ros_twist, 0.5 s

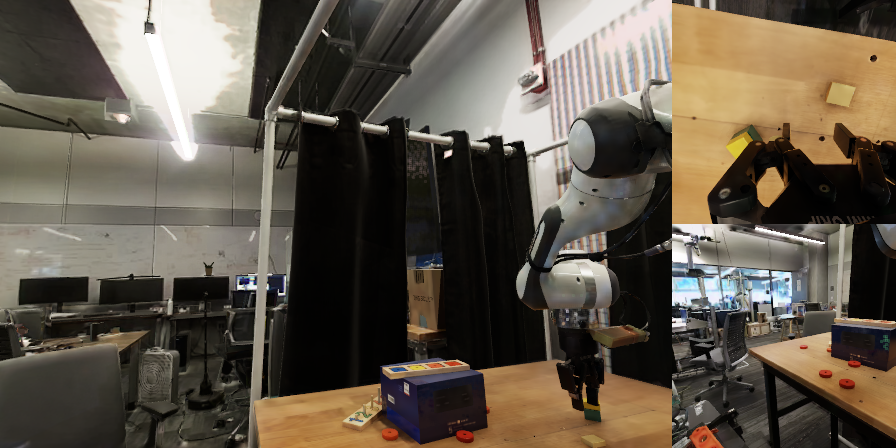R 441 -327 62, 0 0 -100, -2 100 0, 50. Camera -66 501 370, 90 -40 15, -40 -92 -3

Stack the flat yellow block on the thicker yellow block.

twist: {linear: {x: -0.019, y: 0.037, z: -0.030}, angular: {x: -0.01, y: 0.00, z: -0.20}}
gripper: {position: 0.049}
